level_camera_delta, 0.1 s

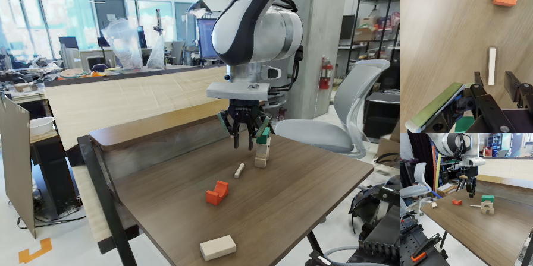R 106 274 598, 1 100 -2, -91 2 42, 35. Camera 369, -2 37 93, 100 4 0

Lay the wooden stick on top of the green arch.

R495541511502500500499
